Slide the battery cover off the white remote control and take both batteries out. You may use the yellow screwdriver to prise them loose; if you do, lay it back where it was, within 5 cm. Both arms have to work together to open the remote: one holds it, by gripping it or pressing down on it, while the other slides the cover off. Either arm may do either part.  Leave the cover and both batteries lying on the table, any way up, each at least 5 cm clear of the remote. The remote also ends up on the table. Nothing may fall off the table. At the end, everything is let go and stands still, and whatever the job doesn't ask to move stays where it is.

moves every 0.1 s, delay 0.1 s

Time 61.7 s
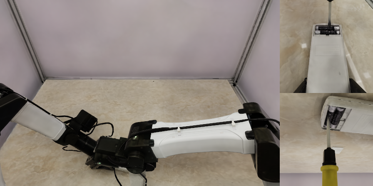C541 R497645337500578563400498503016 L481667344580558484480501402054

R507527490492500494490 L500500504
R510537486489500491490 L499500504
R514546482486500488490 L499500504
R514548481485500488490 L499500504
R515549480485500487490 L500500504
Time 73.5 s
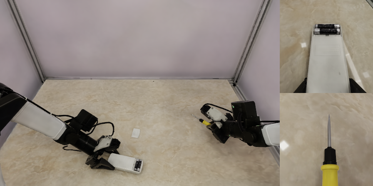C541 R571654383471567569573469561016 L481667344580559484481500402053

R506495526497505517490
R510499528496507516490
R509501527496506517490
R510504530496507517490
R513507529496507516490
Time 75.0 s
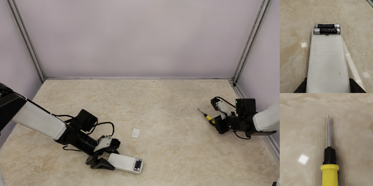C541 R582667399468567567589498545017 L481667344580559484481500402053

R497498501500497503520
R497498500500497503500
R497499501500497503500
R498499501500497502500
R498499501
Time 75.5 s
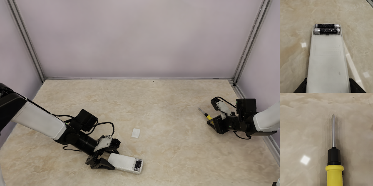C541 R581666399465566567589500546036 L481667344580559484481500402053

R496485499500499500500
R494473495499501499500
R483468487495503499500
R475464482493506498500
R474474481492507498500
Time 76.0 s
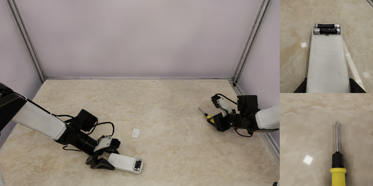C541 R577658398464566566588501547036 L481667344579559485481500402053

R474488475488510497500
R478497472485514496500
R477497471484515495500
R473492472486515495500
R476491473487517495500
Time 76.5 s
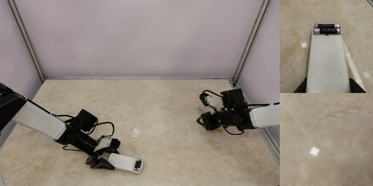C541 R562654389468575558591506542036 L481667344579559485481500402053

R477494471486518495500
R486498475488516495500
R487498475489516495500
R486498475489517495500
R479497472488517494500
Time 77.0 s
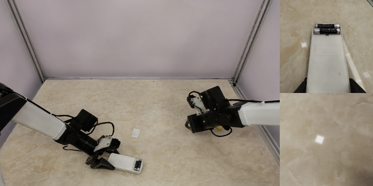C541 R550653379476584549595510530036 L481667344579559485481501402053

R482497476490514494500
R484503475489515493500
R488508473487516492500
R483508470486516491500
R486506475489513492500
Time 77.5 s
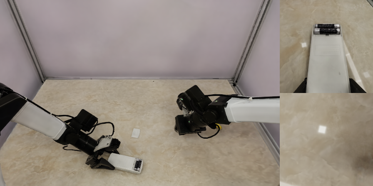C541 R537651370481590540597512519036 L481667344579559485481501402053

R486505474490514492500
R488506474489515491500
R482505471488515491500
R486505474491512492500
R488506473490512491500
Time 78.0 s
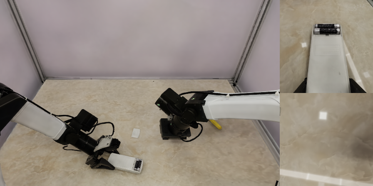C541 R523652361486595529599512508036 L481667344579559485481501402053

R489507472489513491500
R481506471488514491500
R485507472490511492500
R487508469489511491500
R487508469488511491500
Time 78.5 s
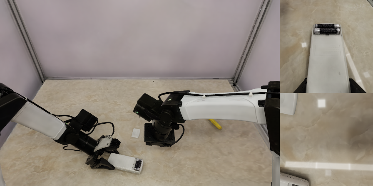C541 R513654353491598518599510496036 L481667345579559485481501402053

R482507469488512491500
R486507471490510492500
R493507471490509491500
R498506475491508491500
R498505479492508491500
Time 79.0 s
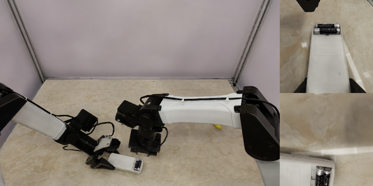C541 R502656344494600506599507485036 L481667345579559485481501402053

R499506481494506491500
R502506482495505491500
R505505484496504491500
R506504486496504492500
R506503487497503492500
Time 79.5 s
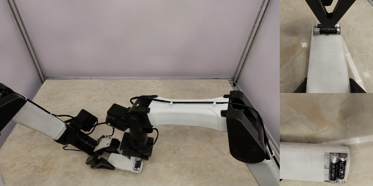C541 R497657340495600500598505479036 L481667345579559485481501402053

R507504488497503492500
R506504487497502492500
R508504488498502492500
R510504490499501492500
R512503492500501492500
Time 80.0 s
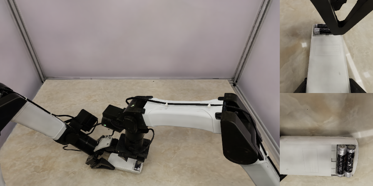C541 R495657338496600497597503476036 L481667345579559485481501402053

R513503494500500492500
R512503494500500493500
R513503494500500493500
R512503495501500493500
R509503497501500495500
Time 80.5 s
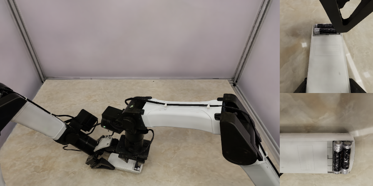C541 R496657336499600495597500476036 L481667345579559485481501402053

R507503500501500496500
R505502502
R503502503
R501501502
R500501502
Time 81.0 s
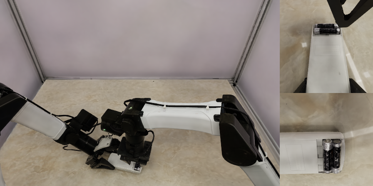C541 R498658336503600496597497476036 L481667345579559485481501402053

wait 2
R503508506
R506516510
R506521511
R506522512
R501519510
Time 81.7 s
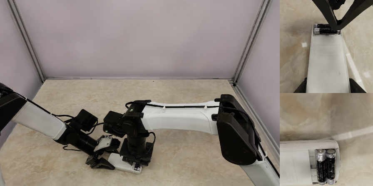C541 R500662337504600496597495475036 L481667345579559485481501402053

R499517506501498502500
R500518502500497500500
R503519500499497499500
R503515500
R502511500
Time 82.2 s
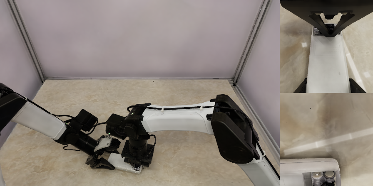C541 R501666338504600496597495475036 L481667345579559485481501402053

R502510500500498499495
R502510500500498499495
R503510500499498499492
R504510499499498499492
R504510499499498498492
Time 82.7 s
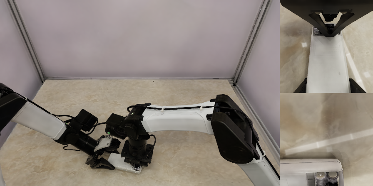C541 R500666339503600496597496475027 L481667345579559485481501402053

R506510498499499498492
R507510498499499497492
R508510498499499496492
R509510498498499496492
R509510498498499496495
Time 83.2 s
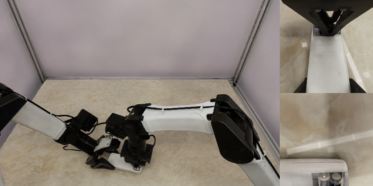C541 R499666339502600497597498476019 L481667345579559485481501402053

R508509498498499496495
R506501499499500498506
R503492500500500500500
R503486500
R503480500
R503474500
R502468500
R499468502
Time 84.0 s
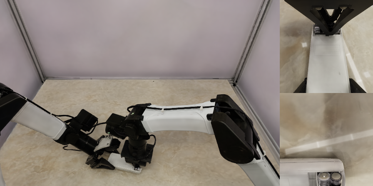C541 R501665338505600495597494476019 L481667345579559485481501402053

R496471503
R494474504502500504500
R493476504502500504500
R493477504502500505500
R492477504502500505500
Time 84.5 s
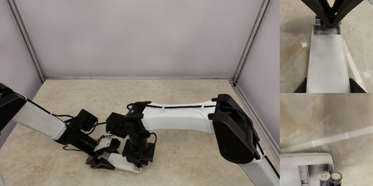C541 R502663338506600495597493476019 L481667345579559485481501402053

R493480504502500505500
R495483503502500504500
R497487502501500503500
R499489501
R499491501
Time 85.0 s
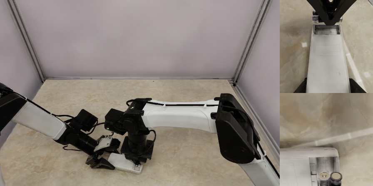C541 R500660339504600496597495476019 L481667345579559485481501402053

R499494500
R499498500
R499502499
R499503499
R499503499
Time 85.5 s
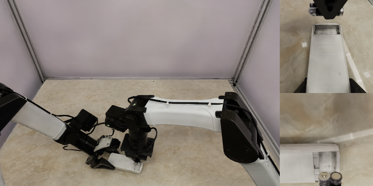C541 R500658339502600497597497476019 L481667345579559485481501402053

R499503499 L500500498
R499503499 L500500498
R500503499
R500503499
R500503499
R500503499
R506504513
R512504527
R515504533
R518505540
R518506539
R515508532499497499500
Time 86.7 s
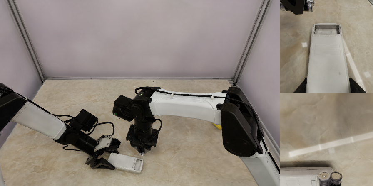C541 R505657351501600498597499474019 L481667345579559485481501402053

R516511532498497498500
R518514533498497497500
R515514526498497497500
R514517524498498498500
R513519520497497498500
